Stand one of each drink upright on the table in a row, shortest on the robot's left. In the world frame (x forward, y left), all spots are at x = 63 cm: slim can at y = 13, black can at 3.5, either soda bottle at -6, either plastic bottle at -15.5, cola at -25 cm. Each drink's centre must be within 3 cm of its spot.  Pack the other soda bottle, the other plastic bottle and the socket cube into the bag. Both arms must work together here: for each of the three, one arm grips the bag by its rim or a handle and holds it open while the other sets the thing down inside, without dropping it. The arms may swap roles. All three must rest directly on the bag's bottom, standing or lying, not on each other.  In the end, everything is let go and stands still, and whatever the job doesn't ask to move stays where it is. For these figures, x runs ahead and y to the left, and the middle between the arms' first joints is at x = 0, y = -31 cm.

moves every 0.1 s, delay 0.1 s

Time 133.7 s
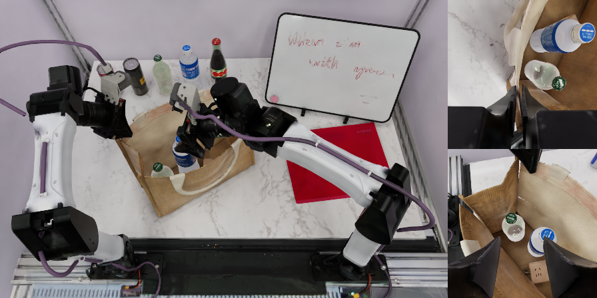C561 R466664350409539517519501598052 L432680368548576543581480445008

R520489450499501496500 L491497507503497506524
R518502460498501494500 L490496505499497505500
R513511473497501493500 L488490503498497505500
R510513481497501493500 L487482502498497505500
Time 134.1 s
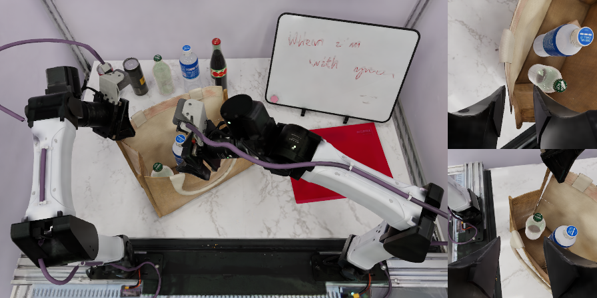C561 R470653333408536515516500599052 L432677369547574548582485444034

R508514490498502494500 L485483502499496503500
R506513494498501495500 L482488502499495500500
R506511496499501496500 L479492509505493497500
R505510497499500497500 L478491516511493495500
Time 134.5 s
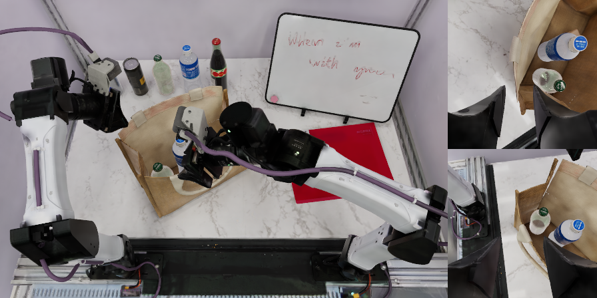C561 R471654331409539516517500598052 L429668370545571555584488447034

R505509497499500497500 L476490525517493496500
R504509496 L474489531522492497500
R503507497 L475491533522493498510
R502505497 L475493533520494499510
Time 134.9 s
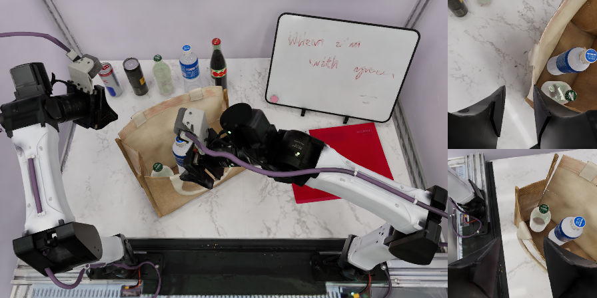C561 R472656330410541516518501598052 L423665374544559568587491451035

R501503498 L480494529515495501508
L483496524511496501500
L488498517507497501500
L490501511504497501500
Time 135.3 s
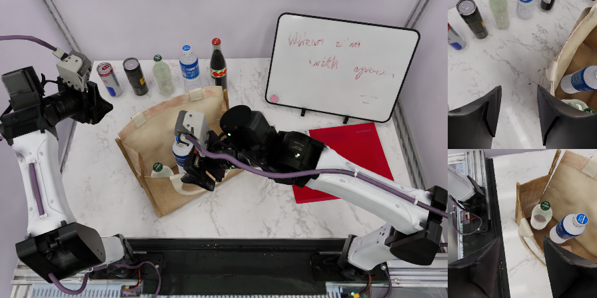C561 R472657330411542516518501598052 L419663380543547577588498453044

L492504508501497501500
L493505506500497501500
L493507505499497501500
L493508505498496501500
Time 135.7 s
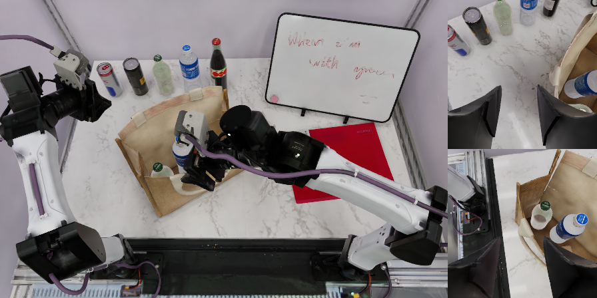C561 R472657330411542516518501598052 L418661382543544579588499453044

L494507504498497501500
L494506503498497501500
L494505503498497501500
L495506502498497501500
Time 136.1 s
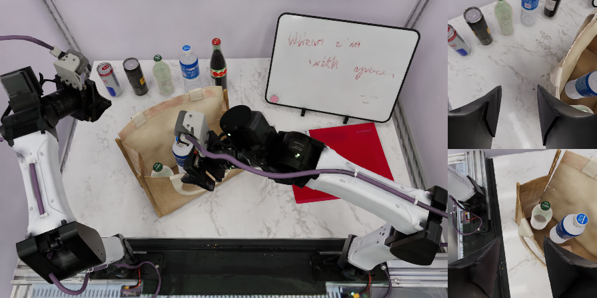C561 R472657330411542516518501598052 L418662382542544579589499454044

L496505502
L497504502
L499502501
hold
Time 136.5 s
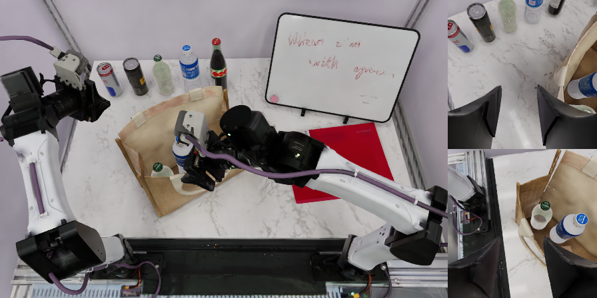C561 R472657330411542516518501598052 L416663383539546580590500456044

hold
hold
hold
hold
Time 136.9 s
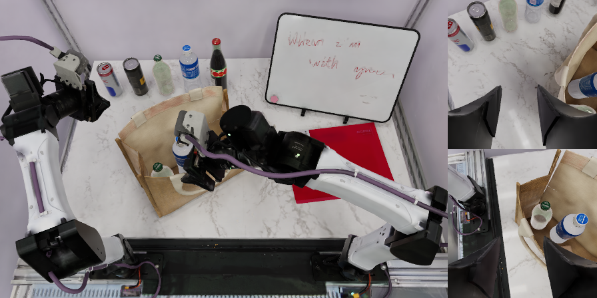C561 R472657330411542516518501598052 L416663383539546580590499456044

hold
hold
hold
hold
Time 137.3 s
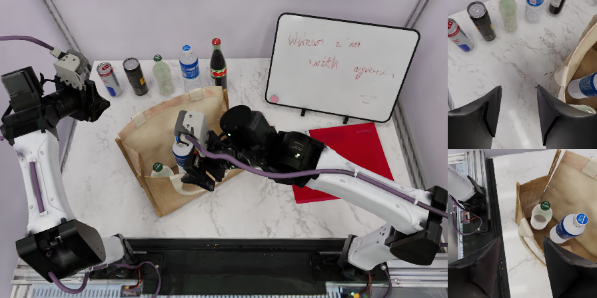C561 R472657330411542516518501598052 L416663383539546580590499456044

hold
hold
hold
hold
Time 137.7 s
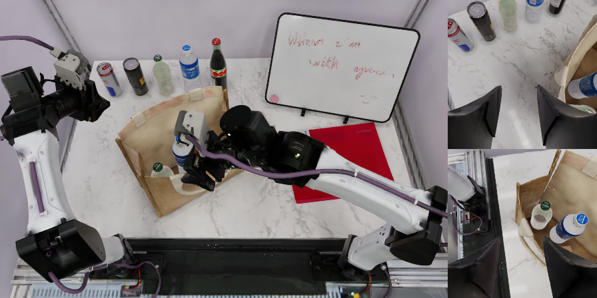C561 R472657330411542516518501598052 L416663383539546580590499456044

done
